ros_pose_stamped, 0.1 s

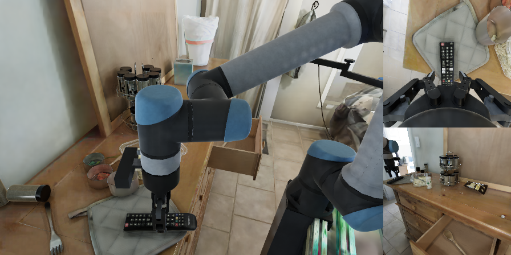R 363 365 353, 0 -1 -100, 42 -91 1, 67. Camera 188 651 799, 32 -79 -53, -92 -40 4
pose: {position: {x: 0.3632, y: 0.3649, z: 0.3535}, orientation: {x: 0.977, y: 0.214, z: 0.001, w: 0.003}}
gripper: {position: 0.0673}

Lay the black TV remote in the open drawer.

pose: {position: {x: 0.3650, y: 0.3649, z: 0.3502}, orientation: {x: 0.976, y: 0.218, z: 0.003, w: 0.001}}
gripper: {position: 0.0675}
